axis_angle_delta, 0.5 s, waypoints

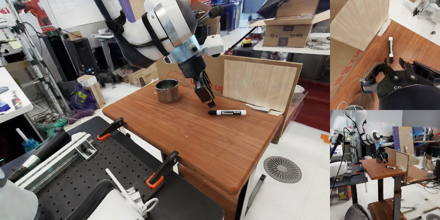R 588 -74 58, 25 -34 -91, -80 -60 0, 48. Camera 162 -357 361, 52 66 -54, 72 -68 -13

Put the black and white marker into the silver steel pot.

position: 1.6 -2.4 -4.1; rotation: 0.21 -0.02 -0.98 1.0; gripper: 4.8
